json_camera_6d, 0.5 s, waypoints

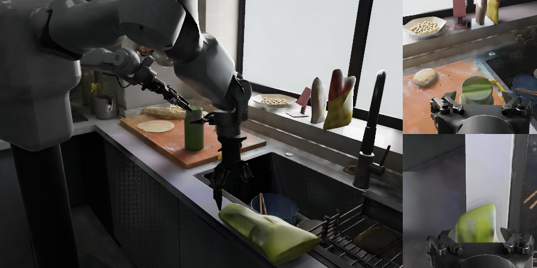R 83 189 897, 4 98 18, 80 -14 58, 88. L -48 -105 1283, 79 51 34, 18 35 -92, 89. Camera 553, 0 -94 -35
{"right": {"position": [0.083, 0.189, 0.897], "rotation": [-0.592, -0.120, 0.797, 0.805, -0.137, 0.577], "gripper": 0.088}, "left": {"position": [-0.048, -0.105, 1.283], "rotation": [0.585, -0.790, -0.184, 0.176, 0.345, -0.922], "gripper": 0.089}}

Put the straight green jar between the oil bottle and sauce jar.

{"right": {"position": [0.084, 0.217, 0.902], "rotation": [-0.596, -0.113, 0.795, 0.802, -0.130, 0.583], "gripper": 0.089}, "left": {"position": [-0.021, -0.085, 1.299], "rotation": [0.590, -0.787, -0.179, 0.182, 0.346, -0.920], "gripper": 0.089}}
